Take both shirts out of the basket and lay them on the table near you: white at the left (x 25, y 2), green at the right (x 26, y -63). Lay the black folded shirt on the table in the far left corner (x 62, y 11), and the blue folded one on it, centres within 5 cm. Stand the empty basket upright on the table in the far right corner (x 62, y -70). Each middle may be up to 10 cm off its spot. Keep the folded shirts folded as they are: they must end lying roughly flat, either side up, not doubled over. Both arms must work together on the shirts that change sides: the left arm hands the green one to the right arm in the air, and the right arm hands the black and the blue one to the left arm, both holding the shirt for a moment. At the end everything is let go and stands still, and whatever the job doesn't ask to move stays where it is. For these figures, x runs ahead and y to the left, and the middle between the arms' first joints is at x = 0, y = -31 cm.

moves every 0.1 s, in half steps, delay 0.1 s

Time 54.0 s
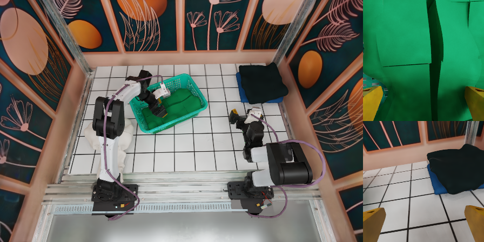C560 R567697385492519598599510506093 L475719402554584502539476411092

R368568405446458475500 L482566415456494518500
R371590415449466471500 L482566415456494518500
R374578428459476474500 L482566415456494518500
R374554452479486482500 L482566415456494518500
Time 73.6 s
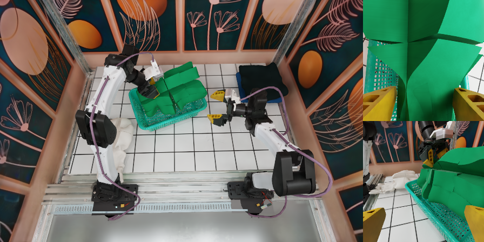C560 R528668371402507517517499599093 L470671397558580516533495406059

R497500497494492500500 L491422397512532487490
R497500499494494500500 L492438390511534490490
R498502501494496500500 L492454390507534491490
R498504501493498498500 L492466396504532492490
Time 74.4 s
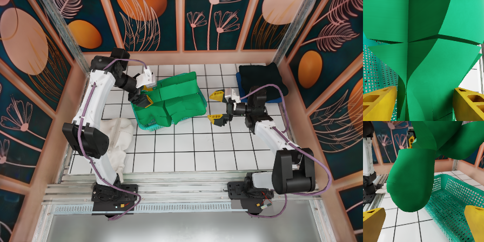C560 R528668371401508513513502599093 L469664380564576506512498401059

L495480470
L496476472
L497478474
L498486482
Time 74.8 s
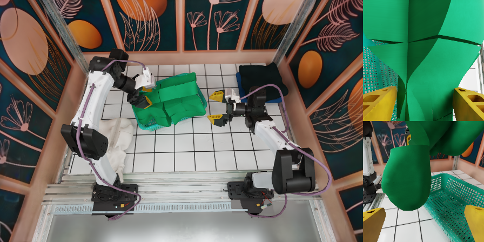C560 R528668371401508513513502599093 L469661378566575507510500401059

L498498490
L499506498
L499508503
L499504504
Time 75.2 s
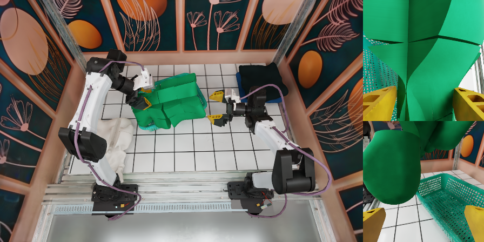C560 R528668371401508513513502599093 L469661376566575506510500400059

L499504504
L499504504
L499504504
L499504504
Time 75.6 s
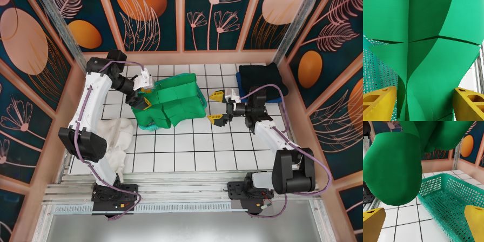C560 R528668371401508513513502599093 L469661376566575506510500400059

L499504504
L499504504
L499504504
L501504504
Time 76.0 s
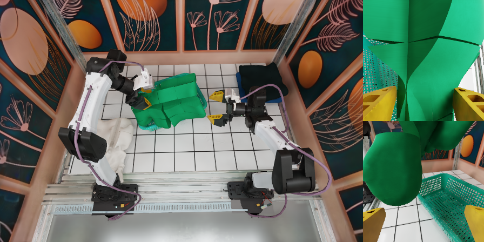C560 R528668371401508513513502599093 L469661376566575506510500400059

L501502504
L501504502
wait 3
R482488498501498496500
R464476494499496492500
R445468490498494488500
R435474490496496484500
R434492494492500484500
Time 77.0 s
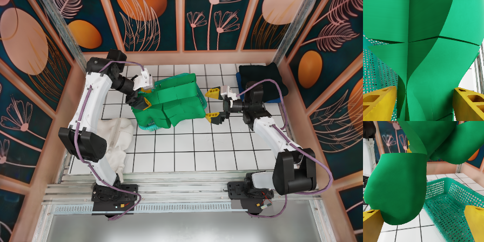C560 R519660369401511506506498600093 L469661376566575506510499400059

R437506502490504484500
R441520506489506487500
R439524509491506488500
R442518510493508492500
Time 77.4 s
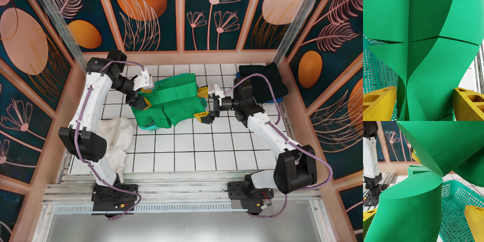C560 R510662369402517505506500600093 L468661376565576506510499401059

R441510506495506493500
R455502499 L506494500
R468494494 L513492500
R479490488501496504460 L513490502502502493490
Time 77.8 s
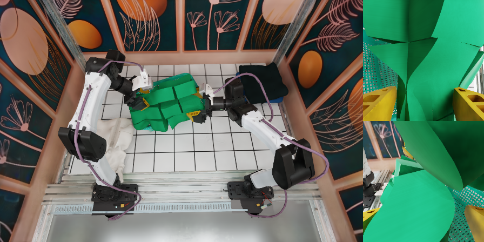C560 R506664372403521510511502599085 L466662377563577506512499401059

R479490484501494504460 L515490501502502493490
R478488480501490504460 L515490501502502493490
R479488476502488506460 L514488503504502492490
R478488474502486506460 L516488503504502492490
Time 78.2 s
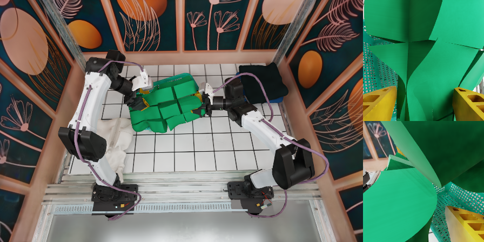C560 R506664372403521511512502599029 L466662376563577506512498401059

R482488481502488506471 L514488503504502492490
R484488480502490506474 L514488503504502494490
R485488482504490505474 L512488504504502494490
R485488482504490505474 L512490504504502494490
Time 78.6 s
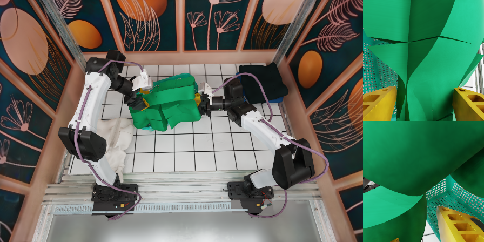C560 R505664372403521511512503599027 L466662376563577506512498401059

R485488482504490505490 L512488504504502494490
R485488482504490505490 L512490504504502494490
R485488482504490505490 L512490504504502494490
R485488482504490505490 L512488504504502494490
R485488482504490505490 L512490504504502494490
R485490482506490504490 L514488503504502494490
R485488482506490504490 L514488503504502494490
R485488482506490504490 L512490504504502494490
R485490482506490504490 L512490504504502494490
R485490482506490504490 L514490503504502494490
R486490484506490504490 L514490503504502494490
R486490484506490504490 L514490503504502494490
R486488484506490504490 L511490502502502495490
R485490482506490504490 L511490502502502495490
R486488484506490504490 L511490502504502494490
R486488484506490504490 L513490502502502495490
R486490484506490504490 L513490502502502495490
R486490484506490504490 L511490502502502495490
R486490484506490504490 L513490502502502495490
R486488484506490504490 L513490502502502495490
R486488484506490504490 L511490502502502495490
R486488484506490504490 L513490502502502495490
R486488484506490504490 L511490502502502495490
R486488484506492504490 L513490502502502495490
R486488484506492504490 L513490502502502495490
R486488484506492504490 L513490502502502495490
R486488484506492504490 L513490502502502495490
R486490484506490504490 L513490502502502495490
R486490484506492504490 L513488502502502495490
R486488484506492504490 L513490502502502495490
R486488484506492504490 L513490502502502495490
R486490484506492504490 L513490502502502495490
R486488484506492504490 L513490502502502495490
R486490484506492504490 L513490502502502495490
R486490484506492504490 L513490502502502495490
R486490484506492504490 L513490502502502495490
R486490484506492504490 L513490502502502495490
R486490484506492504490 L513490502502502495490
R486490484506492504490 L513490502502502495490
R486490484506492504490 L513490502502502495490
R486490484506492504490 L513490502502502495490
R486490484506492504490 L513490502502502495490
R486490484506492504490 L513490502502502495490
R486490484506492504490 L513490502502502495490
R486490484506492504490 L513490502502502495490
R486490484506492504490 L513490502502502495490
R486490484506492504490 L513490502502502493490
R486490484506492504490 L513490502502502493490
R486488484506492504490 L513490502502502495490
R486490484506492504490 L513490502502502495490
R486490484506492504490 L513490502502502495490
R486490484506492504490 L513490502502502493490
R486490484506492504490 L513490502502502495490
R486490484506492504490 L513490502502502495490
R486490484506492504490 L513490502502502493490
R486490484506492504490 L513490502502502493490
R486490484506492504490 L513490502502502495490
R486490484506492504490 L513490502502502495490
R486490484506492504490 L513490502502502495490
R486490486506492504490 L513490502502502495535
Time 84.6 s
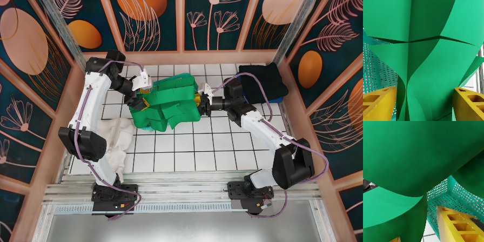C560 R505664371403521510511504599027 L466662377564577506512498401062

R486490484506492504490 L513490502502502493535
R488490485506492504490 L511490500502502495528
R501488502506498504490 L496498501
R506488506505502502490 L489502504500498506500
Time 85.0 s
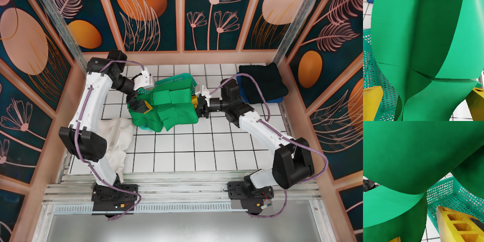C560 R502663368402519505506503600027 L470660376568573505510498400092

R506492506 L488504502500498506500
R505496507 L488504502500498506500
R504496505 L489508500498498507500
R504496505 L489508500500498506500
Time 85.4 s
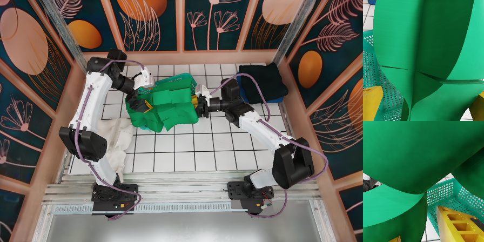C560 R502663368402519505505502600027 L470660377568573506510499400092

R504496505 L474488499501490502500
R504498505 L459470498502480495500
R503498503 L445448494504472488500
R503498501 L436426489507466483500
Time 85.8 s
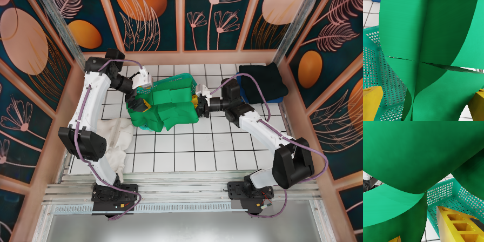C560 R503663369402519505506502600026 L465659379567573511517499401092

R522498501501504497490 L448416480508468480500
R544498499501508496490 L461418476506472476500
R564498496499512492490 L483438476504484482500
R571500485498510488490 L498458477501492485500
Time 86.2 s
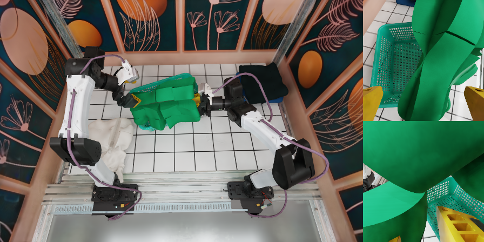C560 R508661371403519512512500599026 L455651379569569525533501406092

R575508477493510486490 L507470478500498489500
R576516475490512484490 L508476480501500491500
R583514472486516484490 L508476480501500491500
R587508471485518482490 L508476480502500493500
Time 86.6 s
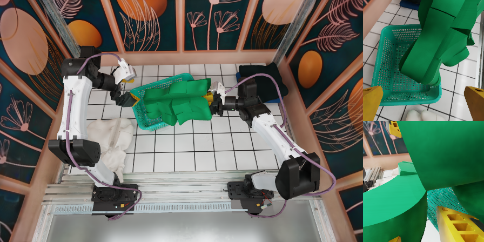C560 R523661372407526524525499597026 L456650378570567525534499406092

R594504471484522480490 L506478481502500493500
R594502472484526478490 L503482486
R596502472484528478490 L502490493
R598506471481530477490
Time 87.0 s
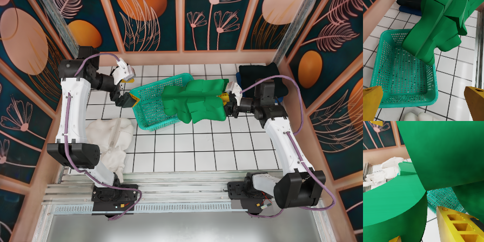C560 R540659371415535539541499591026 L457647376572565525534499406092

R598508471479530478490 L497504503
R597508469479530478490 L497504503
R581510466480524480490 L499504503
R566510466481520483490 L499504503
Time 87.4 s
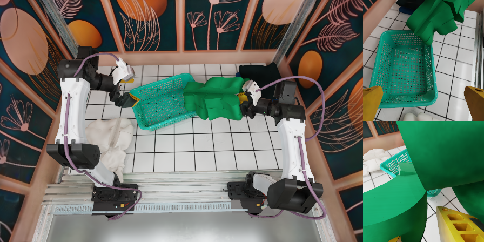C560 R557657372428546553558497581026 L456646376572565525534499406092

R535512466484508491490 L499504503
R510514469484502497490 L499504503
R494514472487496500490 L499504503
R491510476487496500490 L499504503
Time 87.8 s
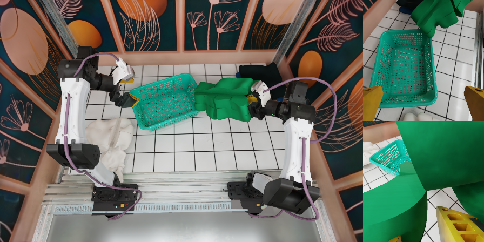C560 R560658370432549554561497579026 L456646376572565525534499406092

R492508477490496502490 L499504503
R493508479490498502490 L499504503
R494508483490498502490 L501504502
R495506485492498501490
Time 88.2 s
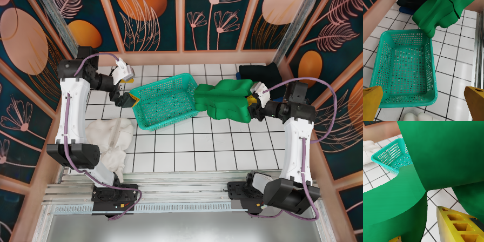C560 R560658369431550553560499580026 L456646376572565525534499406092

R496504489494498500490
R497504492
R499504496
R499504498
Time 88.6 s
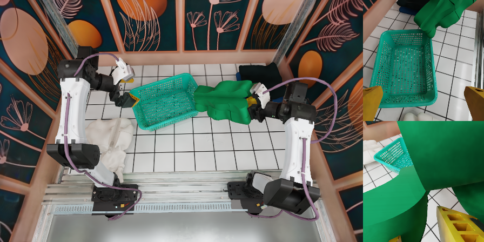C560 R560658368431551551560500580026 L456646376572565525534499406092

R500504500
hold
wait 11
R522490490496500495505
R544478480492498490500
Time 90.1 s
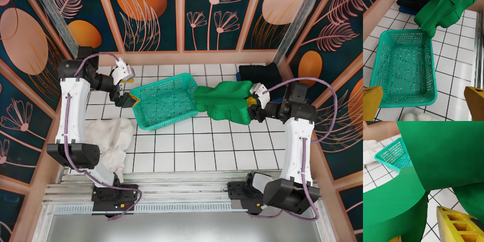C560 R560658367431552551559500581026 L456647376572565525534499406092

R564468471496490476500
R569468460502482463500
R550482455515472448500
R532496452524464438500
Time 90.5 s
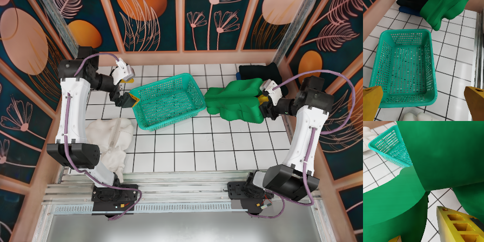C560 R573653365441563550557490581026 L456647376572565525534499406092

R523510458526466429500
R524512466527470422500
R525514474520480414500
R527522482509492412500
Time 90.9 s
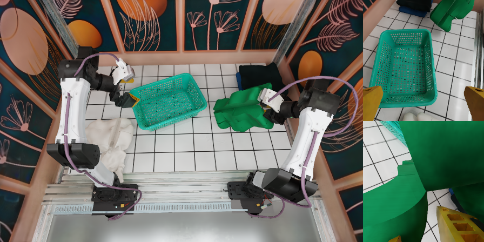C560 R575656358458578547535466587027 L456647376572565525534499406092

R537534495498510411500
R547542506492526412500
R556542514490540412500 L516516496503498514500
R561536516493546411500 L532532495503496526500
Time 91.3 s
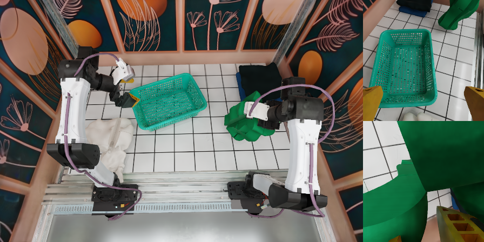C560 R575663354498593538513463592027 L457650376570568523534497406092

R549542525494546424500 L558550490506492547500
R535556528490544436500 L571548489515486560500
R514566527486538456500 L574552493524480572500
R496566525485530476500 L570560505526474578500
